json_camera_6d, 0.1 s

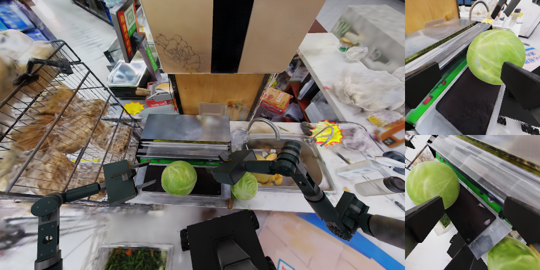R 56 128 578, -55 14 82, 71 -44 56, 79. L -231 163 579, 78 -13 61, 48 76 -45, 80. Base. Camera 806, -3 -51 -86
{"right": {"position": [0.056, 0.128, 0.578], "rotation": [-0.438, -0.888, -0.139, 0.708, -0.436, 0.556], "gripper": 0.079}, "left": {"position": [-0.231, 0.163, 0.579], "rotation": [0.401, -0.642, -0.654, 0.476, 0.755, -0.450], "gripper": 0.080}, "base": [0.000, 0.000, 0.000]}

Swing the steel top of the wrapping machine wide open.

{"right": {"position": [0.078, 0.093, 0.592], "rotation": [-0.258, -0.966, 0.024, 0.816, -0.204, 0.542], "gripper": 0.079}, "left": {"position": [-0.238, 0.139, 0.574], "rotation": [0.337, -0.657, -0.675, 0.560, 0.716, -0.417], "gripper": 0.071}, "base": [0.000, 0.000, 0.000]}
